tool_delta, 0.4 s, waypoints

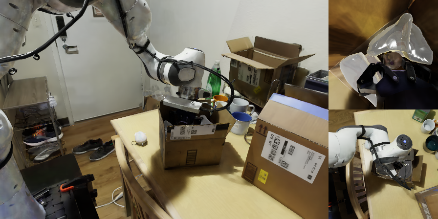R 91 498 687, -7 99 -15, -88 1 47, 58. Camera 594, 1 48 88, 100 -3 0

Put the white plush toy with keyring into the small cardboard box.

R493499524499496498461
